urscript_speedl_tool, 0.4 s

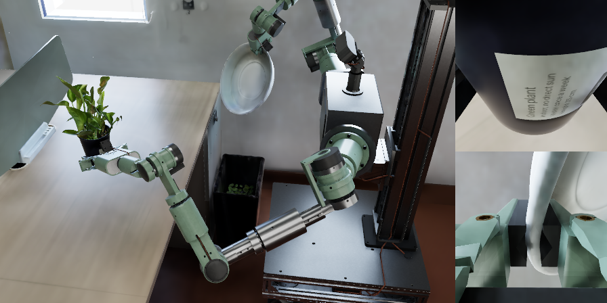R 136 781 1862, 12 68 73, -73 55 -40, 7. L -384 840 1211, -56 37 74, 79 0 61, 71. Camera 1012, 0 56 83, 100 0 0

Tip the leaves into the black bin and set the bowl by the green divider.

speedl(in_tool([-0.055, 0.009, -0.045, -0.50, -0.01, 0.25]), a=5) # right
rq_move(255) # right
speedl(in_tool([0.000, 0.000, 0.000, 0.00, 0.00, 0.00]), a=5) # left
rq_move(154) # left
